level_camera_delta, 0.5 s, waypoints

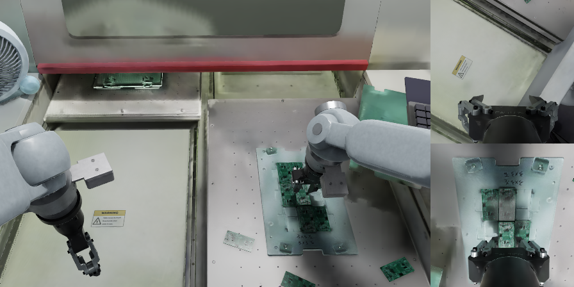R 220 779 504, 0 97 23, -100 0 -2, 33. L -244 678 296, 0 100 0, 51 0 -86, 100. Camera 857, 0 76 65, 100 0 0

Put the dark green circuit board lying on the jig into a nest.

R501496498501501500515 L500500500500500500501
